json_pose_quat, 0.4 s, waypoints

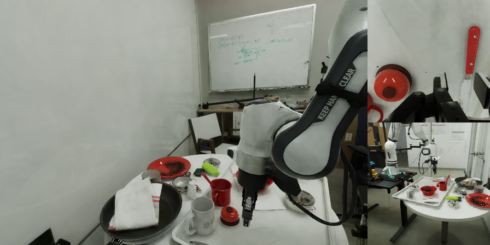R 504 135 122, 9 3 -100, -18 98 1, 31. Camera 390 579 527, 56 -79 -24, -83 -56 -7
{"arm": {"position": [0.504, 0.135, 0.122], "rotation": [0.047, -0.091, 0.995, 0.010], "gripper": 0.031}}

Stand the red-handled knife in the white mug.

{"arm": {"position": [0.518, 0.178, 0.067], "rotation": [0.044, -0.087, 0.995, 0.005], "gripper": 0.032}}
